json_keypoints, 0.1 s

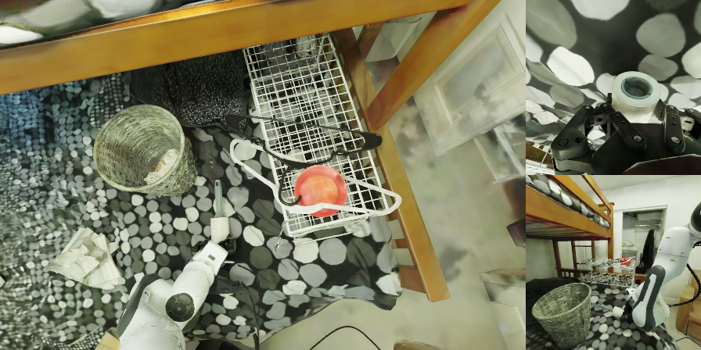R 556 157 53, 50 14 -85, -56 81 -20, 62. Camera 587 14 1070, 22 13 -97, 51 -86 1
{"arm": {"points": [496.1, 141.0, 155.0, 579.2, 124.4, 60.7, 533.6, 190.3, 44.4]}}

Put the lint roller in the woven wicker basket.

{"arm": {"points": [503.1, 151.8, 234.7, 571.3, 152.4, 133.9, 546.9, 184.7, 126.0]}}
